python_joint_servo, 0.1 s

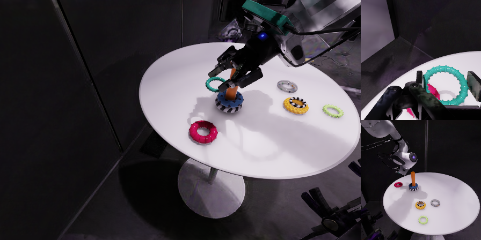R joints -11 29 23 -115 71 135 50, 601 262 188, 11 81 -57, 99 -14 -1, 63. Camera 274 526 464, 62 -29 -73, -42 -91 1
arm.servo_j([-0.187, 0.499, 0.394, -2.014, 1.237, 2.355, 0.872])
arm.gripper.move(0.063)

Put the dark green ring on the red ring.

arm.servo_j([-0.138, 0.650, 0.430, -2.010, 1.399, 2.503, 0.686])
arm.gripper.move(0.045)
